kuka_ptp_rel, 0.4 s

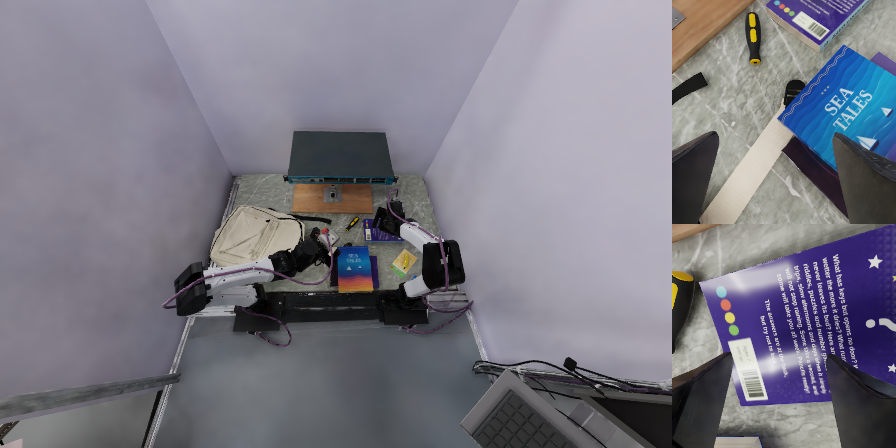R joints 9 85 46 -12 2 28, 344 -236 71, 61 7 -79, -24 -93 -27, 69. L joints -66 64 37 4 -20 -2, 193 7 183, 66 -66 -37, -73 -68 -10, 84. Camera -180 12 975, 51 -3 -86, -2 -100 3

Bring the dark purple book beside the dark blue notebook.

R: PTP_REL {A1 -5.00, A2 -2.94, A3 -3.74, A4 1.70, A5 -7.28, A6 11.38}
R: GRIP(69.7)
L: PTP_REL {A1 4.61, A2 5.51, A3 2.14, A4 4.24, A5 2.72, A6 -14.44}
L: GRIP(84.2)
